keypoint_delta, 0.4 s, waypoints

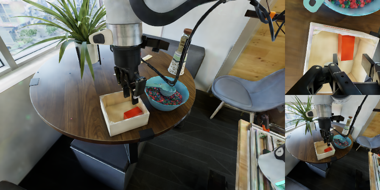R -6 314 325, 13 98 -17, 58 -21 -78, 46. Camera 401, 7 67 73, 99 -10 0

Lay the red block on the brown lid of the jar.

R511562486499501506503500498
